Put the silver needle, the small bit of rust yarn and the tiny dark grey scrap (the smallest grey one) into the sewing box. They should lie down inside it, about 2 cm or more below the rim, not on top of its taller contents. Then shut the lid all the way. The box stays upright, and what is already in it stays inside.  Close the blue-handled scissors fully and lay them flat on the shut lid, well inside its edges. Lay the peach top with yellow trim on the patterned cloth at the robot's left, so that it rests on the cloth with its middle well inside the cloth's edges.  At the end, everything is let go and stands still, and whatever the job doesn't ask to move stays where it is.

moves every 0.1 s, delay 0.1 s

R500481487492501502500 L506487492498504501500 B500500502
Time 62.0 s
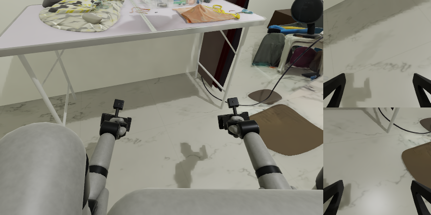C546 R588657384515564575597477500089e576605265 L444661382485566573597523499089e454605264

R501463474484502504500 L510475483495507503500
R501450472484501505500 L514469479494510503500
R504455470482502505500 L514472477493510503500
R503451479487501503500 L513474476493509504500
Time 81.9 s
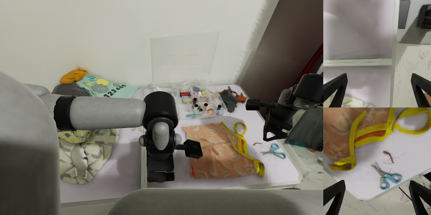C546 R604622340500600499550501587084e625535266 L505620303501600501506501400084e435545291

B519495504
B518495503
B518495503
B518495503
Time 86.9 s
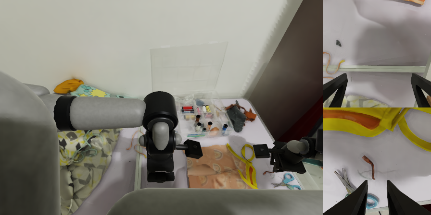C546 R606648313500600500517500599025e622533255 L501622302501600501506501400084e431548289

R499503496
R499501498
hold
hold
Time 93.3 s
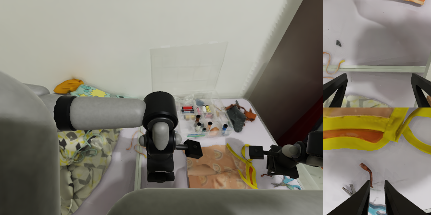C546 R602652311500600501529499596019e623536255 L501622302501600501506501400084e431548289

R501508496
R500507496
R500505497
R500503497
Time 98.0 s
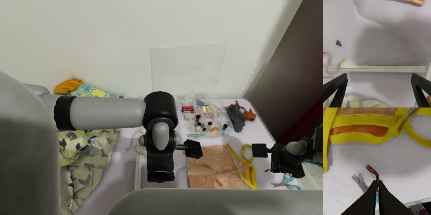C546 R602645309500600499530501596003e622531254 L501622302501600501506501400084e431548289

R500498502
R500498501
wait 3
R489492507500497500497
R478484515500495500497
R471480520501494500497
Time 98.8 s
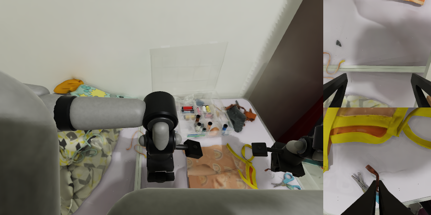C546 R601644310500600498528502596003e622531254 L501622302501600501506501400084e431548289

R480486516502495500497
R482488514501495500497
R478487516500495500497
R471482522501493500497
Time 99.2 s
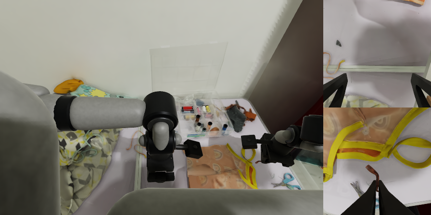C546 R592638316500600498521502598003e622533256 L501622302501600501506501400084e431548289

R478487515501495500497
R479494515501496500497e495507513
R475497518500494500497e493512519
R467494525501492500497
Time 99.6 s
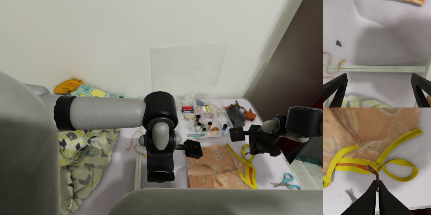C546 R582635321500600498513502599003e621537260 L501622302501600501506501400084e431548289

R477492521503495500497
R477498515501495501497
R477501515499494499497
R467499521500493500497
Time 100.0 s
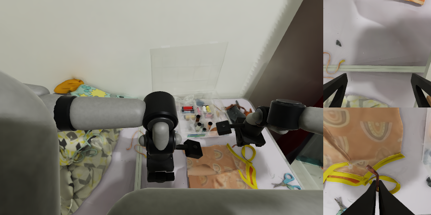C546 R572634330500600499503501600003e618544267 L501622302501600501506501400084e431548289

R475498514501495501497
R478498515501495500497e489505518
R476500516500494499497e485506522
R466497523501493500497
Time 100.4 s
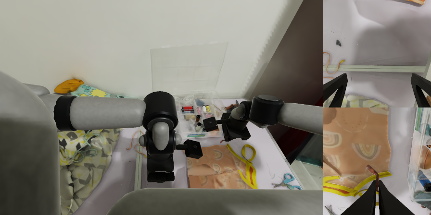C546 R562635336501600499496501600003e614549275 L501622302501600501506501400084e431548289

R474495516501495501497
R476498513500494500497
R475501516499493499497
R466499520500492500497
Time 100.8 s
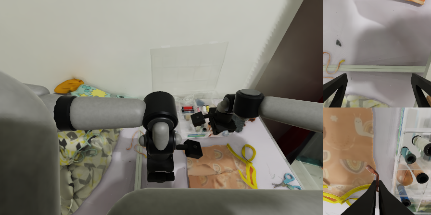C546 R552634343501600499488501599003e608553282 L501622302501600501506501400084e431548289

R473497513501494501497
R476498513500494501497
R475500517500493500497
R468498521501493500497
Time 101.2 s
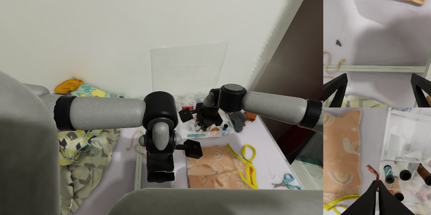C546 R542635349500600499480501598003e601556289 L501622302501600501506501400084e431548289

R473496513501494501497
R474496513500494501497
R475499518500494499497
R470498521501493499497
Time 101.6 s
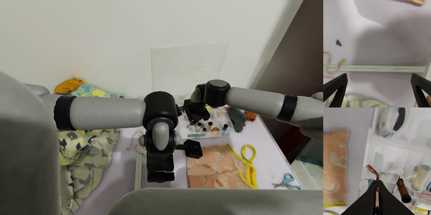C546 R532635355501600499472502596003e593558295 L501622302501600501506501400084e431548289

R472495514501494501497
R478495512501495501497
R483498512500496500497
R487498512500497500497
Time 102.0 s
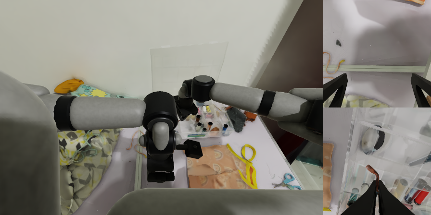C546 R523635360500600499464501593003e585560299 L501622302501600501506501400084e431548289

R485496509501497501497
R488496508501497500497e488493507
R491497507e489492506
R492497506
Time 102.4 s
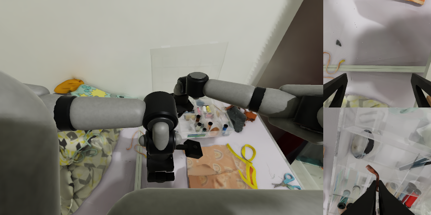C546 R519634363500600499462501592003e581559301 L501622302501600501506501400084e431548289

R490499504500498501497
R491500504
R493499504500498500497
R494498503
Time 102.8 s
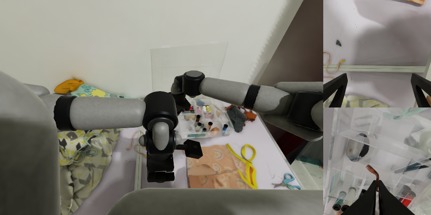C546 R516635364500600499460501592003e578559303 L501622302501600501506501400084e431548289

R497497503
R500497503
R500498503
R500498502
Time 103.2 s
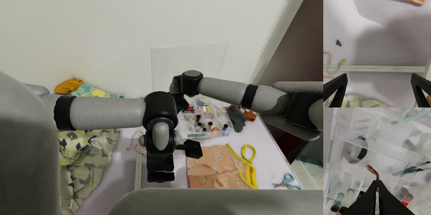C546 R515635364500600499459501591003e577559303 L501622302501600501506501400084e431548289

R500498502
R499498501
hold
hold
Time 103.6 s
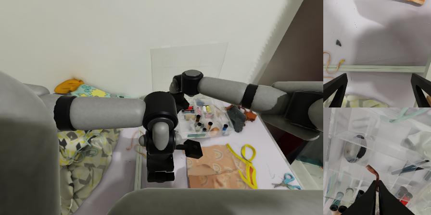C546 R515634365500600499459500591003e577559303 L501622302501600501506501400084e431548289

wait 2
R500511502
R499521503
R498519501
R496521495
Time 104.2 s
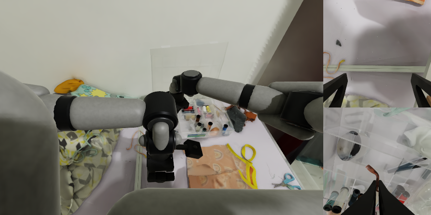C546 R516637367501600501459500591003e575560303 L501622302501600501506501400084e431548289

R497521495
R498521495
R499515495
R498512495
